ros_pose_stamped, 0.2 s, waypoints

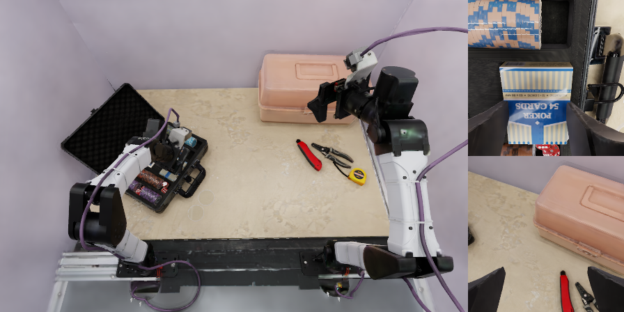R 374 -240 394, 85 39 -37, 42 -91 -1, 90. L 338 239 68, 34 -21 -92, -52 -86 0, 60. Camera -83 7 925, 47 0 -88, -1 -100 -1
right_pose: {position: {x: 0.3743, y: -0.2399, z: 0.3944}, orientation: {x: -0.808, y: -0.175, z: -0.550, w: 0.122}}
right_gripper: {position: 0.0902}
left_pose: {position: {x: 0.3380, y: 0.2388, z: 0.0681}, orientation: {x: 0.944, y: -0.262, z: 0.195, w: 0.056}}
left_gripper: {position: 0.0595}

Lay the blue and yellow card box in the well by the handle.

right_pose: {position: {x: 0.3742, y: -0.2396, z: 0.3945}, orientation: {x: -0.808, y: -0.175, z: -0.550, w: 0.122}}
left_pose: {position: {x: 0.3400, y: 0.2386, z: 0.0643}, orientation: {x: 0.944, y: -0.261, z: 0.197, w: 0.051}}
left_gripper: {position: 0.0184}
